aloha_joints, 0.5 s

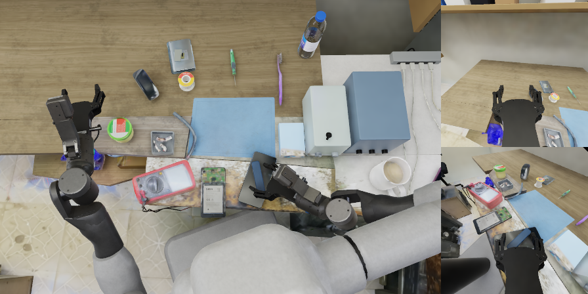R joints 46 89 -117 -137 41 -10 -30, 245 -156 66, 68 49 -54, 60 -80 4, 70. L joints -11 9 -2 -117 -8 52 -10, 571 207 269, 95 -18 -25, -19 -98 -1, 72. Camera 94 22 1142, 25 -9 -96, -35 -93 0
[-0.198, 0.157, -0.037, -2.040, -0.134, 0.899, -0.179, 1.00, 0.804, 1.555, -2.051, -2.389, 0.718, -0.182, -0.522, 0.97]

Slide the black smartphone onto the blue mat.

[-0.198, 0.157, -0.037, -2.040, -0.134, 0.899, -0.179, 1.00, 0.649, 1.459, -2.187, -2.335, 0.514, -0.373, -0.773, 0.99]
